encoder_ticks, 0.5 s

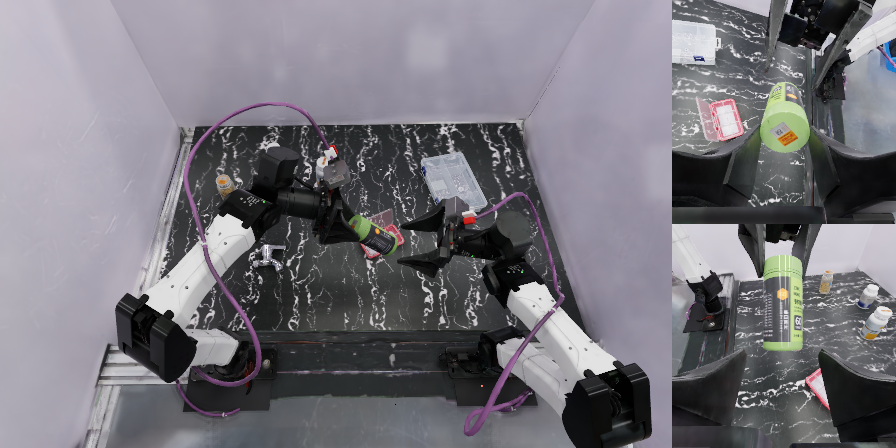R joints 15 51 27 25 -65 3, 200 -89 244, 18 98 0, 98 -18 0, 79. L joints -30 76 71 -28 56 12, 220 20 282, -2 -95 -31, -96 -7 27, 48. Camera -162 48 952, 50 1 -87, -1 -100 -2
2214,2626,2359,2336,1310,2078,79,1708,2913,2853,1728,2690,2188,48

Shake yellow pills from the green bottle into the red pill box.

2227,2627,2362,2332,1324,2078,80,1706,2913,2853,1729,2704,2188,4
